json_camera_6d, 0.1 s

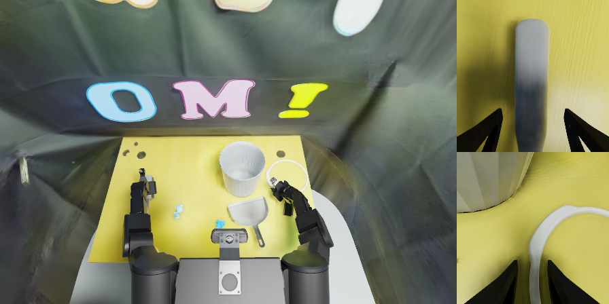R 257 196 1456, -38 -14 91, 67 -72 17, 31. L -439 206 1421, -6 20 98, 98 -16 9, 64. Camera 1347, -2 -56 -83
{"right": {"position": [0.257, 0.196, 1.456], "rotation": [-0.632, -0.683, -0.367, 0.674, -0.718, 0.174], "gripper": 0.031}, "left": {"position": [-0.439, 0.206, 1.421], "rotation": [-0.169, -0.968, 0.184, 0.984, -0.155, 0.088], "gripper": 0.064}}

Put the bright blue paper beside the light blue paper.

{"right": {"position": [0.268, 0.190, 1.426], "rotation": [-0.630, -0.682, -0.373, 0.678, -0.716, 0.166], "gripper": 0.032}, "left": {"position": [-0.439, 0.192, 1.390], "rotation": [-0.170, -0.971, 0.167, 0.984, -0.158, 0.081], "gripper": 0.064}}
